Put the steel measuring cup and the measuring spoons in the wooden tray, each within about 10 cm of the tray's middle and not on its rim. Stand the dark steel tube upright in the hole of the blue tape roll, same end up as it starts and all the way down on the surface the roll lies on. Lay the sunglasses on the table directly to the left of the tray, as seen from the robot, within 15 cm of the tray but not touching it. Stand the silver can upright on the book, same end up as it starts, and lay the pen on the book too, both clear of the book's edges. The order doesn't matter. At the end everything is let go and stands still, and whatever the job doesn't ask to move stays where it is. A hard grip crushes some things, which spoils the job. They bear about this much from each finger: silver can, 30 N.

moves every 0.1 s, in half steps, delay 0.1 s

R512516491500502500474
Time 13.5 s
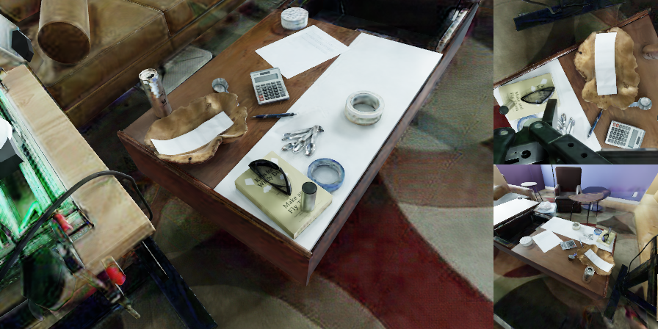C552 R458533389479598493456497590087e374427336

R524532482500502500475
R555568462499510496477
R579600444499516494487
R599628424496522493500
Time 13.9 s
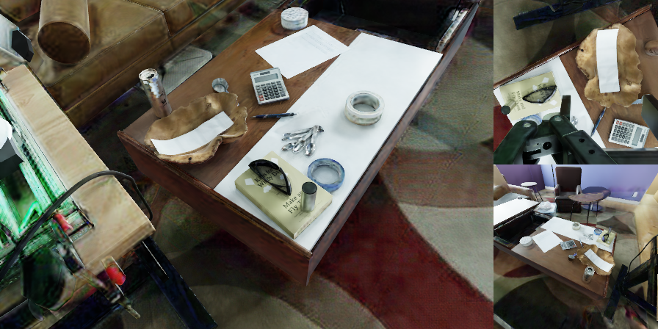C552 R462538387480598495459497591063e378427338

R607642414494524491500
R612648413494528491500
R613646415493530489500
R613644417495534489500
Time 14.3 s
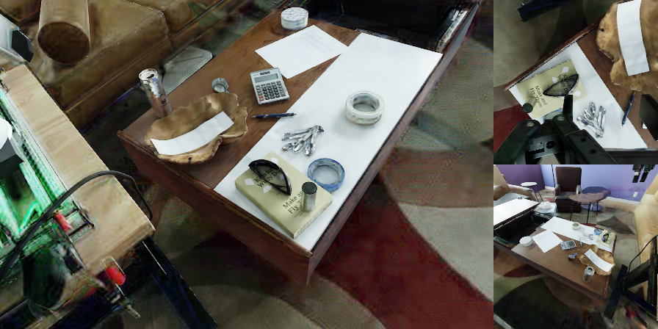C552 R476557376483598496473499596061e391429344

R617640422495536489500
R620640427497540488500
R621644431497542488500
R618652434500544490500
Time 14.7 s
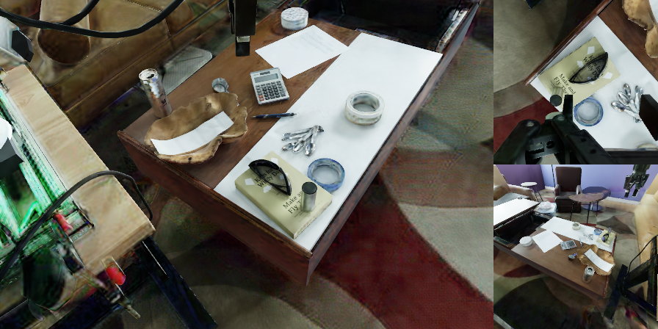C552 R491578363489599497490502599061e410436350

R612660437500544490500
R602670444500542490500
R593678452500542490500
R580688464502540489500
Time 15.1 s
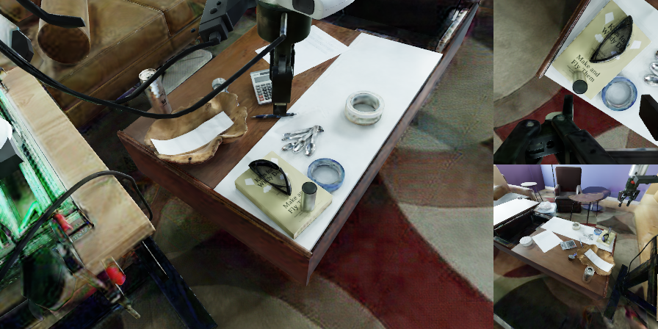C552 R505600352493600498511503599061e429450355

R570694473502538491500
R555686482504532491500
R547676491504530491500
R536638497504522493500
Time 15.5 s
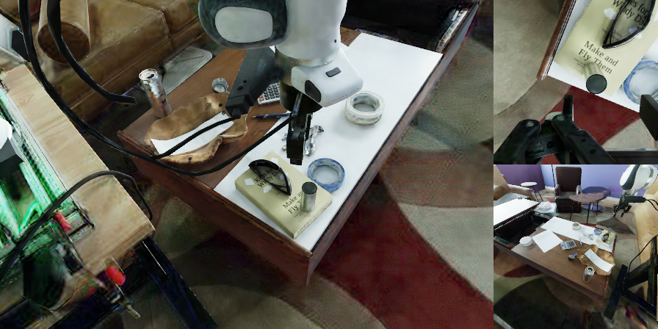C552 R512627347497600498528502596061e444469355

R532604503502518493500
R526560506503512495500
R524526506503508495500
R520506505503506497500
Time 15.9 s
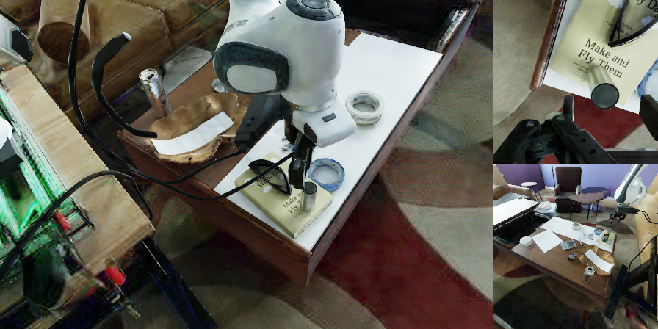C552 R514643347498600498534502594061e451484355

R516498504503506497500
R509496504503506497500
R505498503504506499500
hold
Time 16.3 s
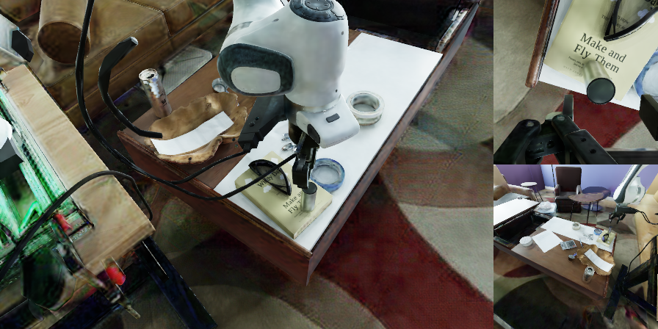C552 R516643347499600499536501593061e451485355

hold
hold
hold
hold
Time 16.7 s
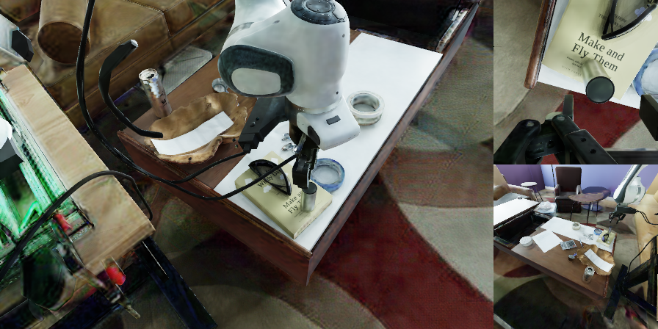C552 R516643347500600500537500593061e452485354

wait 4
R501518498
R503536497
R505564497
R509588496
R509592496
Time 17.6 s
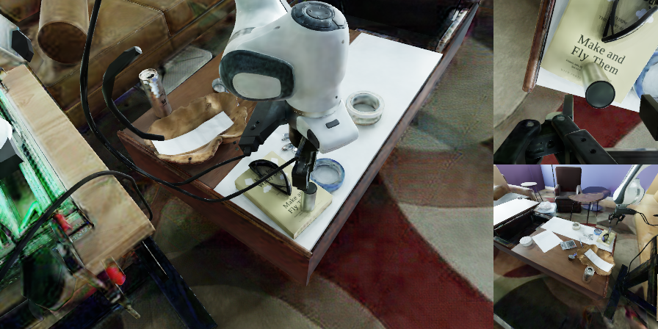C552 R516646347499600501537500593061e452488354

R511588495
R512570497
R512552499
R512534499
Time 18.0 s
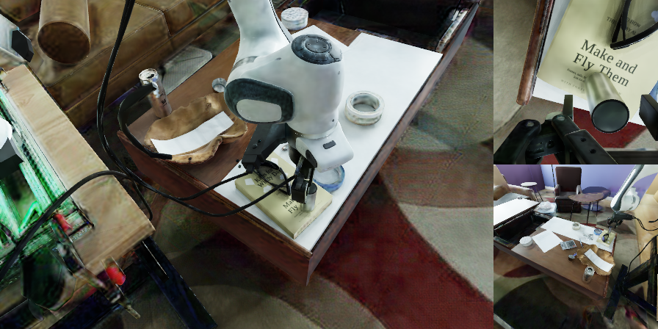C552 R516657347499600500537500593061e455497353

R512524499
R510516500
R508512498
R504510499500498498460
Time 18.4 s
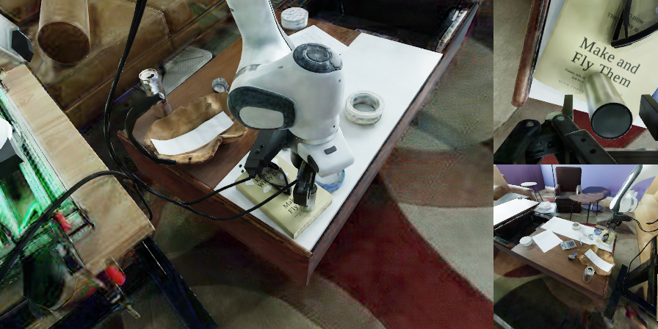C552 R517660347499600500537500593061e455501353

R502508500500498498460
R502508500500498498460
R501508498500498500460
R501508498500498500461
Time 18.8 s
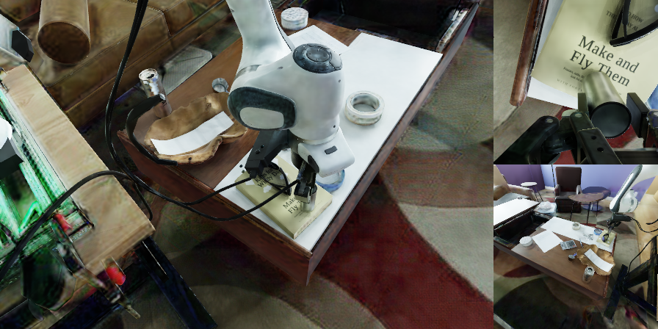C552 R517660347500600500537500593036e455501353

R501508498500498500466
R501508498500498500466
R501508498500498500466
R501508498
R501508498
R501508498
R501508498
R501508498
R501508498
R501506498
R501506498
R500508498
R500508498
R500506498
R500506498
R500506498
R500506498
R501484498
R502460500
R523440534
R544420570
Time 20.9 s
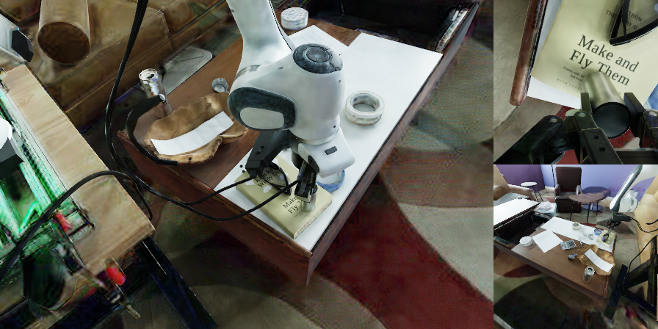C552 R518660347500600501537499593033e455501354

R567428613
R576446644
R565500624495500505490
R549552591493500504490
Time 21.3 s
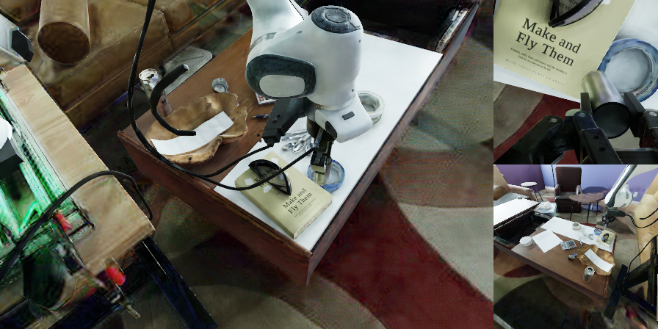C552 R528652363502600503537496593033e453500359

R528586538493500504490
R513600503493500504490
R509582485493500504490
R511556487493500504490
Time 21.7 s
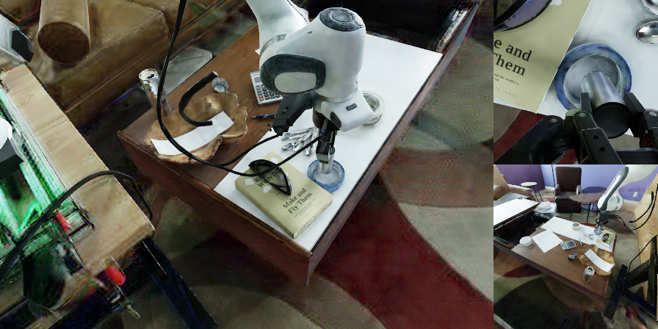C552 R531662373501600503537497593033e452511364

R513528495495500503490
R515510501
R511498502
R502498501495498505490
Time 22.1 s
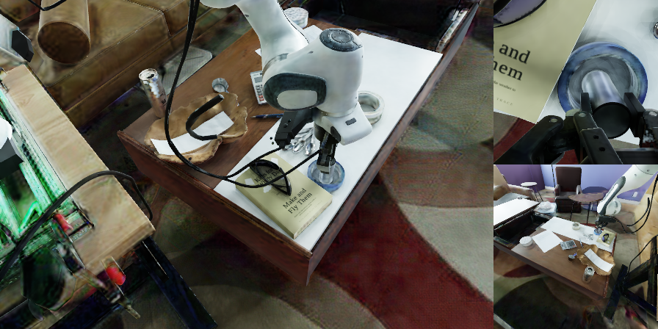C552 R533669372502600502537497593033e452519363

R498498499495498505490
R495496497495498505490
R495496495495498505490
R495496495495498505490
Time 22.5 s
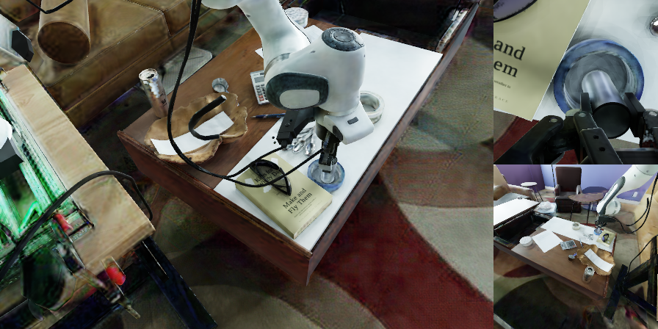C552 R533669372502600502537497593033e452520363

R495498495495500505490
R495498497
R498498499
hold
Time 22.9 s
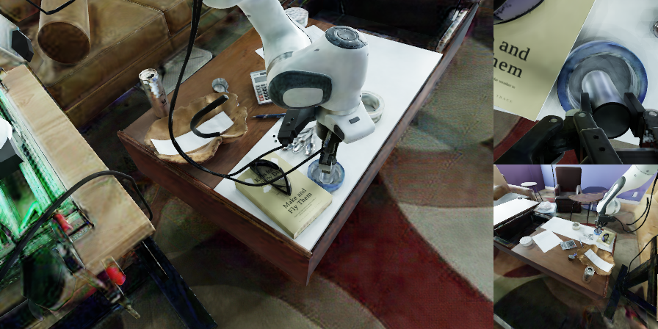C552 R533669371500600501537499593033e452520363

hold
hold
hold
R500498502500500500518
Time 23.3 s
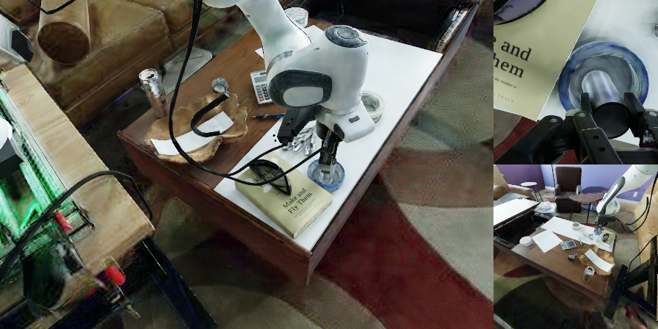C552 R533669371499600500537500593033e452520364

R500498500502500500518
R500498500502500500518
R500498500502500500511
R500480500
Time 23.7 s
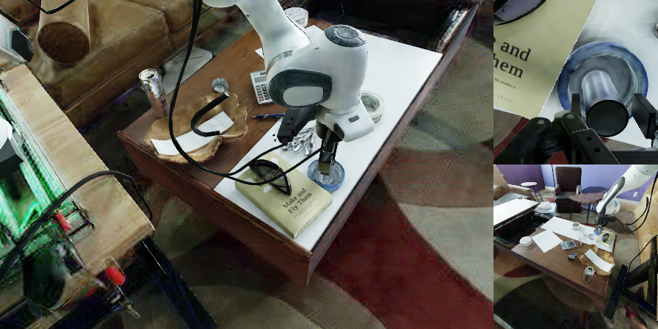C552 R533669372499600500537500593050e452520364

R500464500
R499430506502502500500
R494402510502506500500
R485410532506534499500
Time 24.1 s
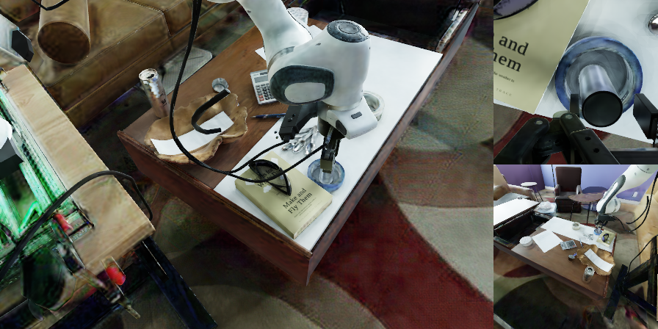C552 R534665372500600500537500593051e452518364

R474426554510562498500
R465456566514582499500
R461480569516592498500
R467496560516596498500
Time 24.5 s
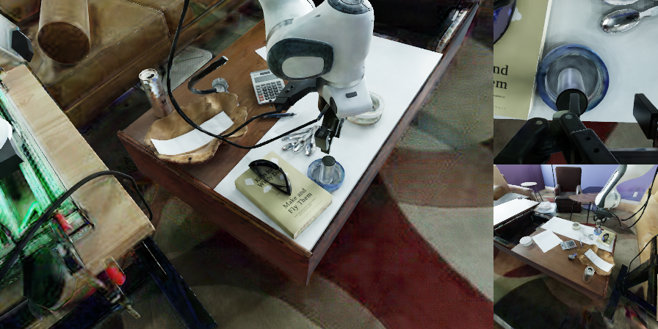C552 R534656380501600505562495578051e451509368

R474502552516598498500
R481502548516600500500
R485504549519600502500
R488506550521600503500
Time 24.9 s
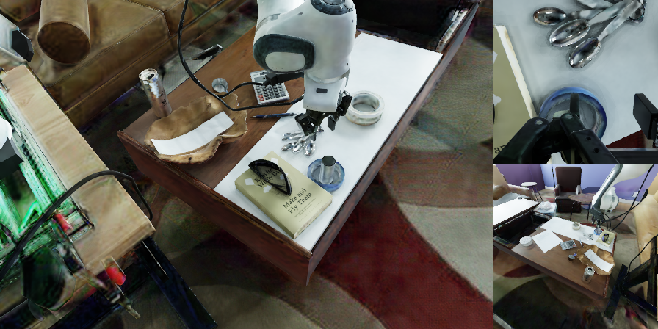C552 R531657389504599512591491539051e449509373

R488510552521600503500
R487514555522598505500
R488516559522598507500
R490518558520588507500
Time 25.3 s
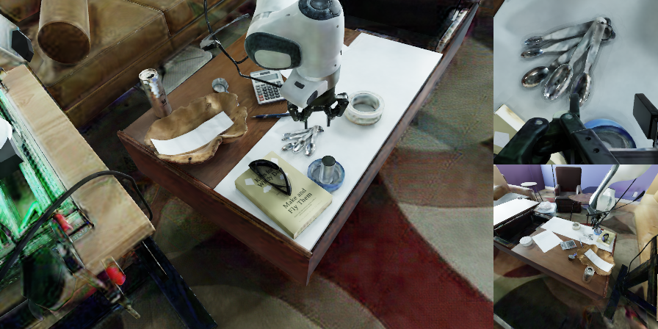C552 R529658398508598519599494490051e448510376

R493518557518576506500
R501514539513552501500
R505510521508532498500
R508506506505518497500
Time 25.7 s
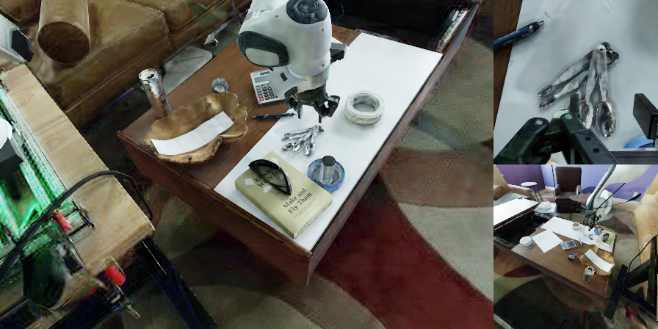C552 R526660406510597523591501458051e446511378

R510504498503512495500
R510502498503508495500
R508502498501506496500
R506504499
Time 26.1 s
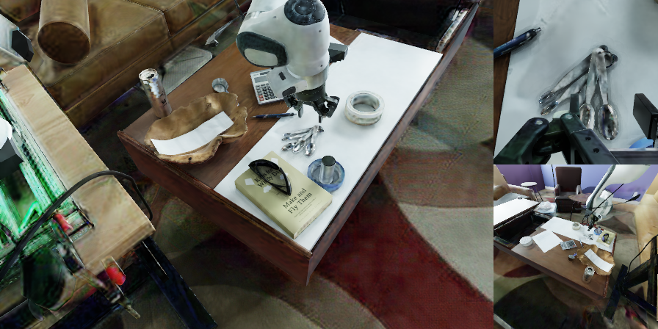C552 R527660406512597523589500454051e446512379

R502504500
hold
hold
hold
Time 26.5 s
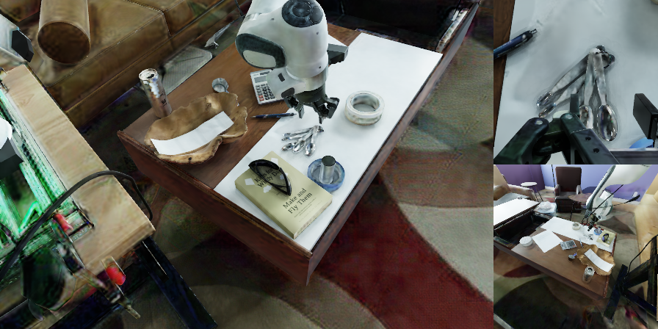C552 R527661406513596523588500452051e446513379

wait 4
R498518500
R498536500502500500500
R500566500
R502588500
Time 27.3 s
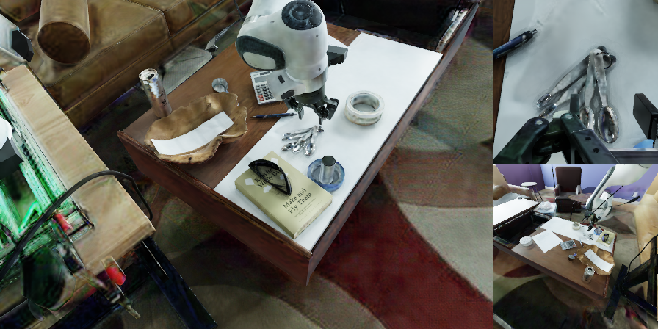C552 R527662407513596524588500452051e446515378

R504590499
R507584502
R509564504
R512546507
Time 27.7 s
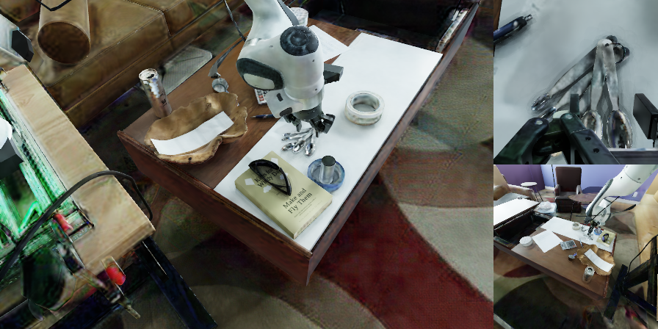C552 R526674406513596524588500453051e445526377

R514530505
R512520505
R509512502
R504508501
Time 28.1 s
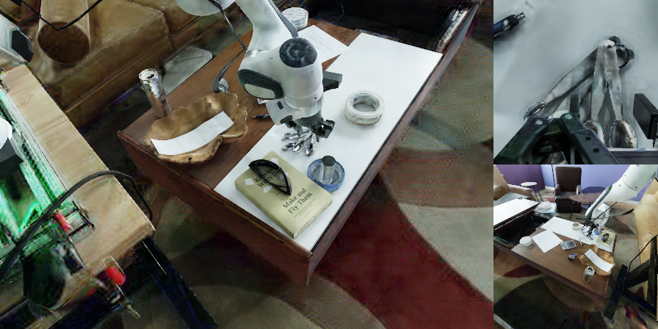C552 R527679406514596525588499452051e444533376

R502506500
R501504498
R500504498
R498504499
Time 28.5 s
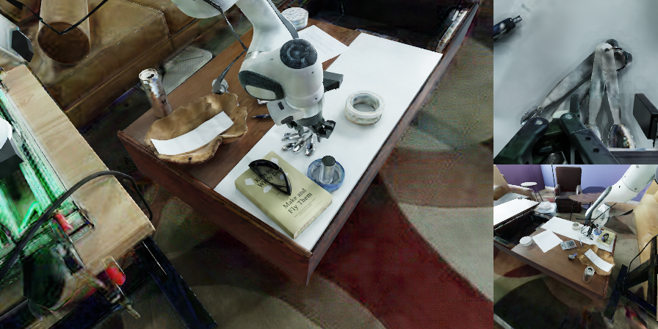C552 R528679407515596525588499452051e444534375

R496504499497500505460
R496502501499500502460
R497500503499500502460
R497500503498498500461
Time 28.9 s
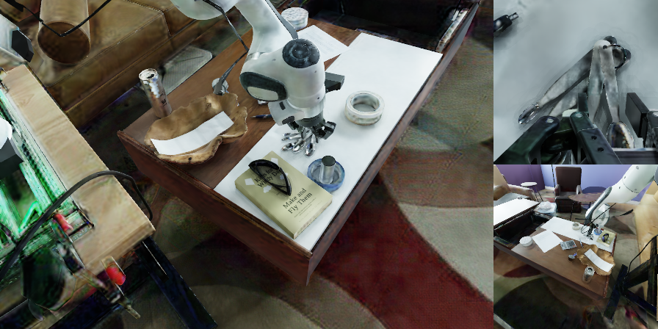C552 R528680406514596524587500452034e443534375

R499498502500498500469
R498500500500500500469
R498500500500500500469
hold
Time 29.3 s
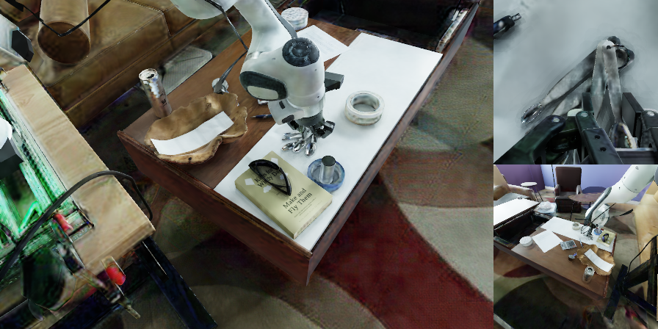C552 R527679407514596524588500452031e443533376

hold
R500482500
R500464500
R494430501495482497490
R486396501490466494490
R464376505484440492490
R444366507479422489490
R417380508476412487490
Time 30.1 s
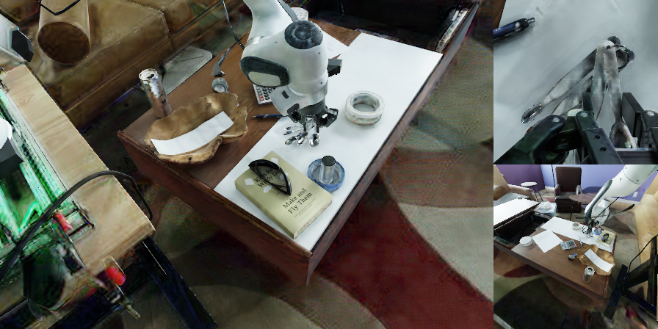C552 R528670408513597523595495469031e444524378

R399396508474406488490
R385416508475404490490
R383430508475402492490
R385442508477402491490
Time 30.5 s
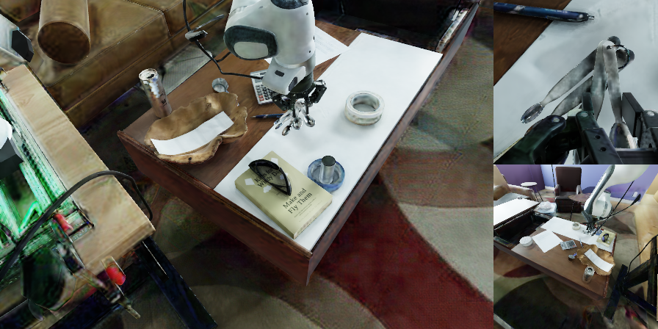C552 R518659412509598517598488515031e443508383

R391448508480402493490
R397456509480400495490
R401460510482400494490
R406464511484400496490
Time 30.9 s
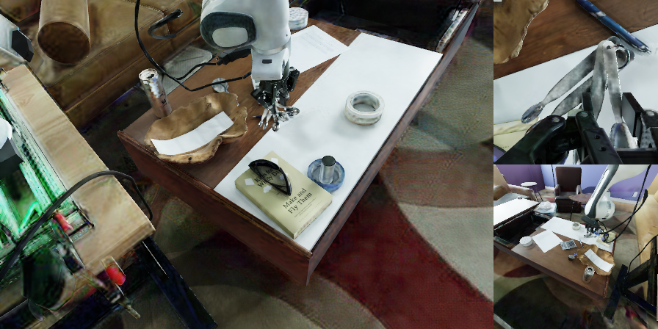C552 R504656414505599509579491560031e440499387

R408466512484400496490
R409470514485400498490
R409472516487398499490
R411474516488398501490
